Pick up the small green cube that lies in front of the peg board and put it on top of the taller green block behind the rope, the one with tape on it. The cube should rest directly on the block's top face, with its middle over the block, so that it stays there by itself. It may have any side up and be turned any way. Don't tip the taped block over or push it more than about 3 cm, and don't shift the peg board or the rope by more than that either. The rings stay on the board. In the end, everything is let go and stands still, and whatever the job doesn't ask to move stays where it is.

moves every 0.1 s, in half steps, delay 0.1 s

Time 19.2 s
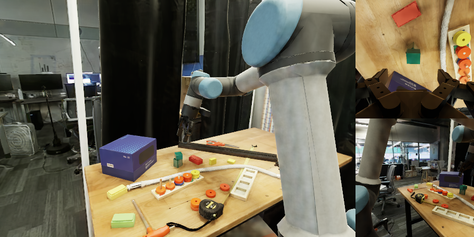C514 R503578451470595493524500403085

hold
hold
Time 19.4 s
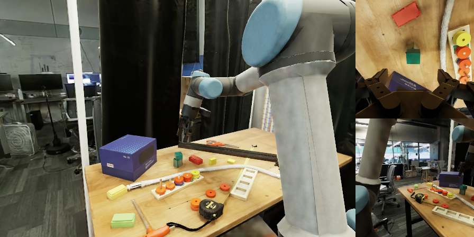C514 R503578451470595493524500403085

done
